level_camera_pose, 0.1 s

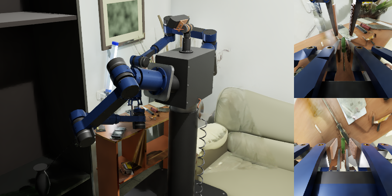R -75 761 1846, 1 100 0, 99 -1 11, 28. L -71 780 1806, -9 47 88, 99 -1 10, 11. Camera 844, 0 34 94, 100 0 0
R481690712501600500599499511028 L482695702491547588599499510011

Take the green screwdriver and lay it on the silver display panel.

R482694711501600500599499511030 L482695702491547588599499510000
